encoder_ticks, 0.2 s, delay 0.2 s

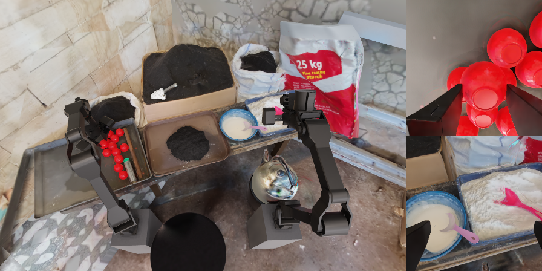R joints 1 69 74 -45 0 1, 348 -304 281, 77 1 -64, 1 -100 -1, 86. L joints 24 120 99 -70 0 -38, 364 474 67, -1 0 -100, 88 -48 -1, 34. Camera -169 16 948, 53 -2 -85, -3 -100 0
2059,2831,2890,1536,2049,2057,86,2322,3408,3176,1254,2044,1621,34

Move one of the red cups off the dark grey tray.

2059,2831,2890,1536,2049,2057,86,2313,3491,3299,1214,2044,1622,31
